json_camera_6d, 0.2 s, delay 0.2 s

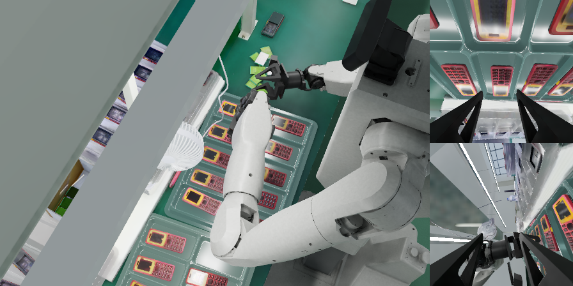R 137 -193 1742, -96 13 -26, -14 60 79, 67. L 71 -43 1759, -25 36 90, -35 83 -43, 62. Camera 1604, 0 -46 -89
{"right": {"position": [0.137, -0.193, 1.742], "rotation": [-0.261, -0.787, 0.558, -0.135, 0.603, 0.787], "gripper": 0.067}, "left": {"position": [0.071, -0.043, 1.759], "rotation": [0.904, 0.421, 0.079, -0.350, 0.832, -0.430], "gripper": 0.062}}

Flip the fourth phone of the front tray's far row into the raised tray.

{"right": {"position": [0.137, -0.193, 1.742], "rotation": [-0.261, -0.787, 0.558, -0.135, 0.603, 0.787], "gripper": 0.068}, "left": {"position": [0.072, -0.029, 1.782], "rotation": [0.898, 0.434, 0.072, -0.366, 0.827, -0.426], "gripper": 0.063}}
